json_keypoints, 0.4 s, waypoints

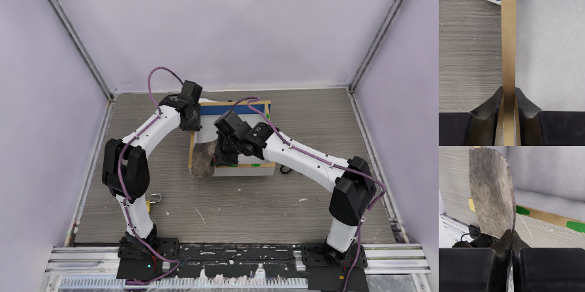R 246 85 180, 30 52 -80, 4 -85 -53, 2. L 422 177 127, 53 2 -85, 4 -100 -1, 13. Camera -167 8 939, 53 7 -85, 4 -100 -5
{"right": {"points": [209.9, 22.6, 276.4, 245.9, 94.2, 186.3, 246.7, 75.2, 174.4]}, "left": {"points": [359.0, 174.5, 229.2, 422.8, 160.9, 127.1, 421.6, 193.8, 127.3]}}

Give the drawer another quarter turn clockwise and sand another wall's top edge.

{"right": {"points": [212.0, 24.7, 276.7, 251.6, 95.4, 187.6, 252.3, 78.6, 176.8]}, "left": {"points": [355.7, 172.6, 228.4, 417.3, 164.2, 125.3, 417.0, 184.2, 125.4]}}
